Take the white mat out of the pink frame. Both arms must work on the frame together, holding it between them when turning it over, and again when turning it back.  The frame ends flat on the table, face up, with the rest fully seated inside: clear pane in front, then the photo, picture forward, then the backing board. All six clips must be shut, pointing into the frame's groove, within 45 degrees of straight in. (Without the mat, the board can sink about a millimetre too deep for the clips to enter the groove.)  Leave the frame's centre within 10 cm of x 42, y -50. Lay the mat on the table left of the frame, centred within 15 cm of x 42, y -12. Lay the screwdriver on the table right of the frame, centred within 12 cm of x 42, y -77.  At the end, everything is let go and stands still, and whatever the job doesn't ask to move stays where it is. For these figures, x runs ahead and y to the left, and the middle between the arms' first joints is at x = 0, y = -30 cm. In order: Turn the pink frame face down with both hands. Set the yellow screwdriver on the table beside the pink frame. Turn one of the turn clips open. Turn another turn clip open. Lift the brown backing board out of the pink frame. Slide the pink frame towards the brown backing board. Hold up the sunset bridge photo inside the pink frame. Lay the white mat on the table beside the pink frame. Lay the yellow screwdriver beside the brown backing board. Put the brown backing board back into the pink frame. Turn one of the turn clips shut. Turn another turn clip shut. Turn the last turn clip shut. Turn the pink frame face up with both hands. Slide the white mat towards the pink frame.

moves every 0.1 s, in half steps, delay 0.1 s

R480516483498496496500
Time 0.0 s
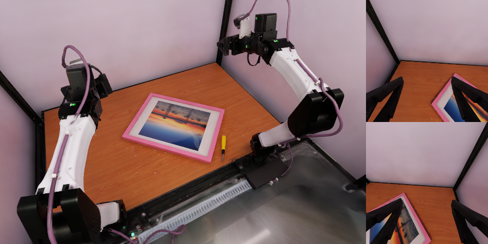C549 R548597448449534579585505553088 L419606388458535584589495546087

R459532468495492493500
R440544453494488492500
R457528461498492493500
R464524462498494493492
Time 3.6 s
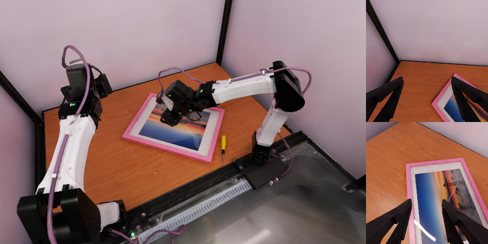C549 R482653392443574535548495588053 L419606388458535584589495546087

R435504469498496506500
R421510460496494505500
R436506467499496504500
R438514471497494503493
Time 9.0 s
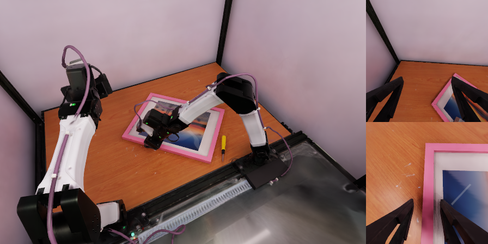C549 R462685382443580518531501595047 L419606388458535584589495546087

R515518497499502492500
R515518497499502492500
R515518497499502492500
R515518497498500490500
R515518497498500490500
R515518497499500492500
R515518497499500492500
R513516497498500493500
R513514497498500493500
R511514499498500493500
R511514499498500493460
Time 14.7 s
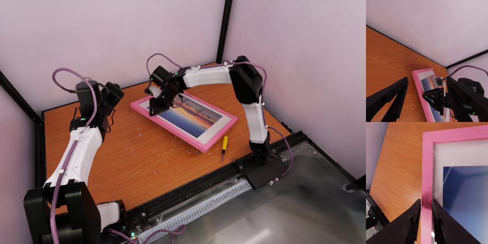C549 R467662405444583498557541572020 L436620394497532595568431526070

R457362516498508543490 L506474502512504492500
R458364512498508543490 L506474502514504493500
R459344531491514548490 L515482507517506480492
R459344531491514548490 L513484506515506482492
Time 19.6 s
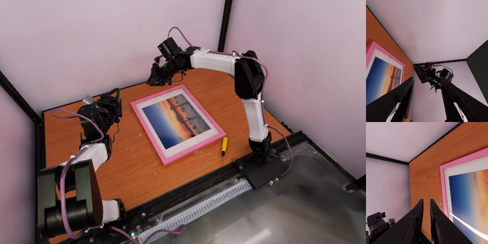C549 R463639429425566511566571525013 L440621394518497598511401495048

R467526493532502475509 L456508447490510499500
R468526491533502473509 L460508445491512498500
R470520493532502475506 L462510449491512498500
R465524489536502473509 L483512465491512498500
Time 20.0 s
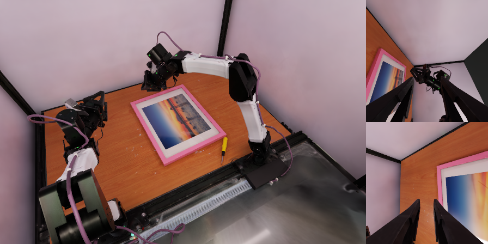C549 R458644426434573519574558534023 L429618386517497599512401495048

R463528485540502468509 L505514481493514496500
R460536485544502464514 L519514493493512496500
R462538483546502460509 L517510496496508499500
R468546491543504461511 L513508497497506497500
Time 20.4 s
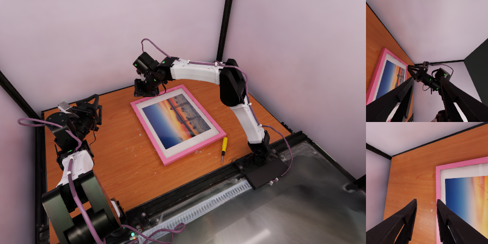C549 R451650421445578530580540544037 L426619383520499598511401497048

R476548501542506462507 L510506498
R484554516537506468500 L508508499
R494552523531506476500 L506506500
R497546526525506482500 L503506500
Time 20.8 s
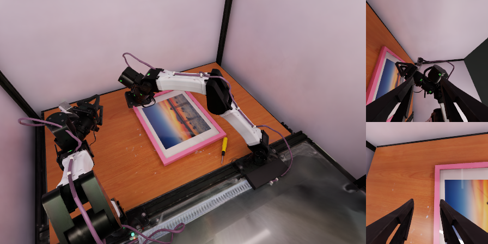C549 R445659418458580543585518550046 L427619382522499598511401497048

R494530526520504488500 L500506500
R489520522518504494500 L500506500
R486512517515502497500 L500506500
R484506516514502499500 L500504500
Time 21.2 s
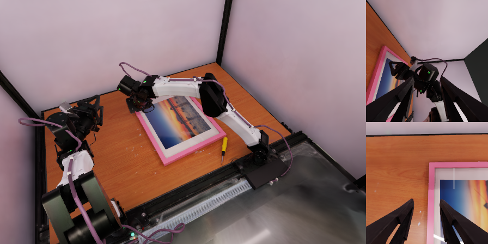C549 R446667421466581548587507550046 L427619382522500598510401497048

R483502514514502502500
R481502513513502503500
R483504511513502503500
R481506510513500503500
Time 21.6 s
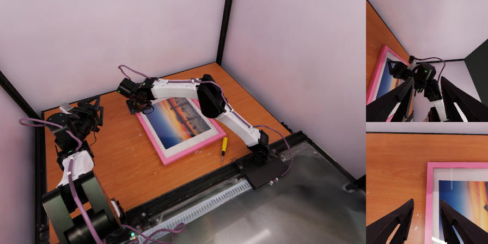C549 R446669422468580550587504550046 L427620382522500598510401498048

R482506509512500502500
R484502507509500502500
R486500507509502502500
R486494507507502504500
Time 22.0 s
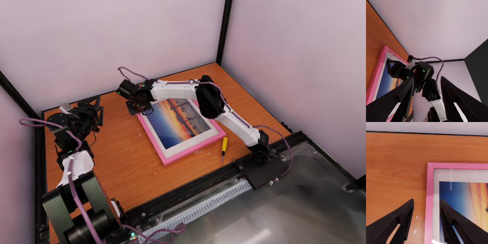C549 R446671422468580551587503550046 L427620382522500598510401498048

R485488506509502505500
R485486506509502505500
R486488504507502504500
R490494502505500504500
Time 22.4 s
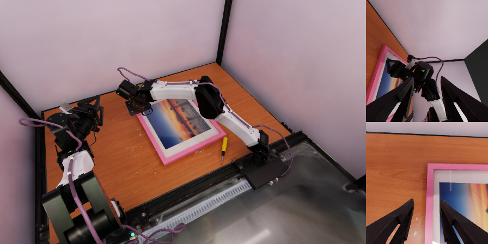C549 R445671423468579553587502550046 L427620382522500598510401498048

R496498502
hold
R504504501
R507506501
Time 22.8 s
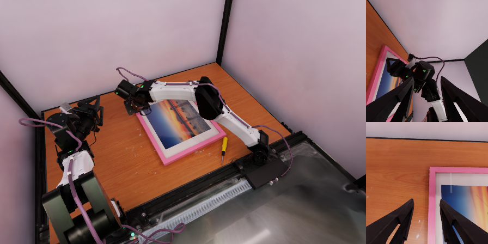C549 R443669423466577554587503550046 L427620382522500598510400498048

R507506501
R507504501
R504498501
R504496501
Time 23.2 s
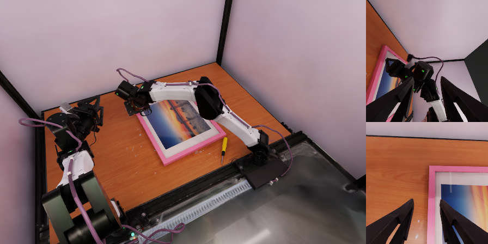C549 R443671423467577554587502550046 L427620382522500598510400498048

R502494501
R502492501
R500490500
R500490500
R500490500
R500492500
R498490499
R498490499
R498492499
R500492500
R509510492497502497500
R520526485492502494500
R527544481489502491500
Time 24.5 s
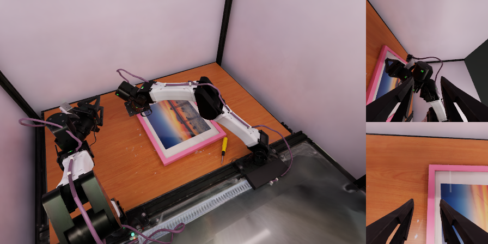C549 R444672423468578554587502550046 L427620382522500598510400498048

R528552482488504490500
R518542484488504493500
R510536488491504498500
R508540491494504498500
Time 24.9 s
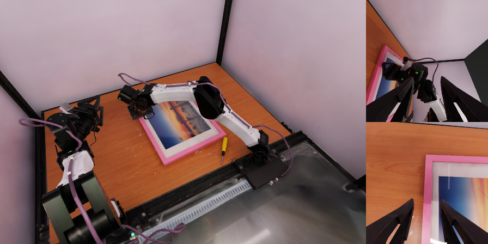C549 R448677421471581551587499550046 L427620382522500598510400498048

R508542494496504499500
R501536496
R495532496
R494526498
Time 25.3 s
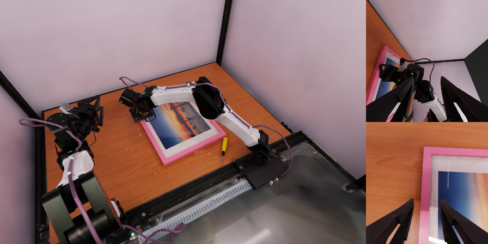C549 R449681420474582550587498550046 L427620382522500598510400498048

R493526499
R494530498
R497532497
R497530497
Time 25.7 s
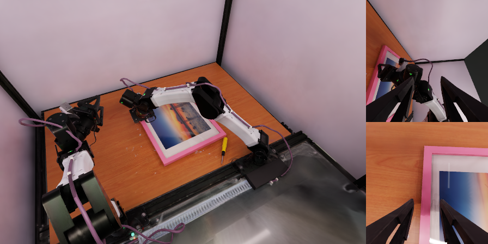C549 R449682420472582550587499550046 L427620382522500598510401498048

R498528496
R497524497
R498526496
R500526497
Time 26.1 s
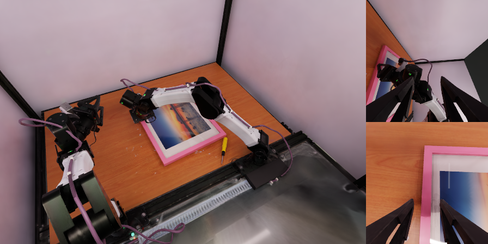C549 R449683420472582550587499550046 L427620382522500598510401498048

R500526497
R501526496
R501524496
R503524497
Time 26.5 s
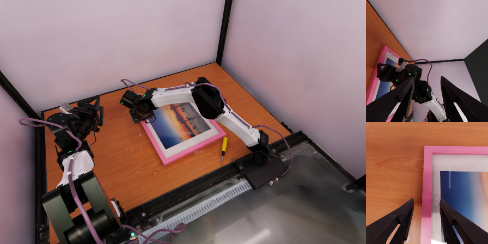C549 R448683420471581550587501549046 L427620382522500598510401498048

R503522497
R503520497
R503514497
R501506498
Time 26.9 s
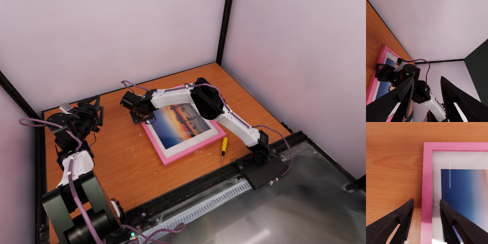C549 R448685420472582550588501548046 L427620382522500598510401498048

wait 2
R501504498
R501508498
R501508498
R501508498
R501508498
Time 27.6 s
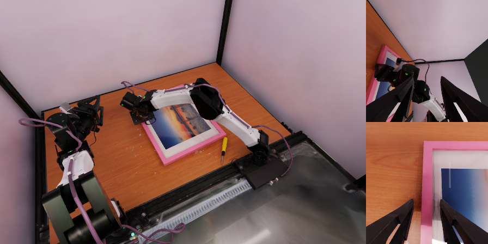C549 R448686420472582550588501548046 L427620382522500598510401498048

R503508497
R503508497
R503508497
R503508497
R503508497
R504508498
